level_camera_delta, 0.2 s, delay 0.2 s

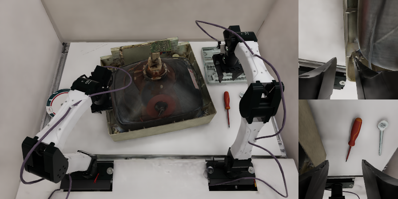R 341 793 551, 9 99 14, 98 -11 14, 57. L -201 803 397, -8 94 32, 98 1 20, 34. Camera 964, -1 87 48, 100 1 0

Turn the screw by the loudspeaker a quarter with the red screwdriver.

R518556487485522475499 L499501499500500500501
